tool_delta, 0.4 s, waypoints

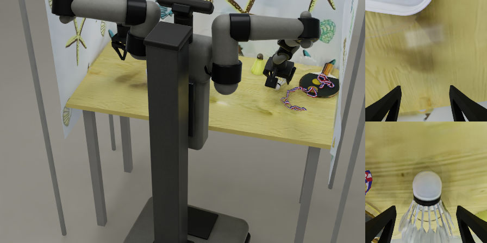R 390 1303 1966, 15 94 31, -90 0 44, 70. L -222 1202 1996, 1 100 0, -43 1 -90, 56. Base. Camera 1332, 0 61 79, 100 0 0

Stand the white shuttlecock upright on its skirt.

R503505500500499500501 L500500500500500500501 B500500500
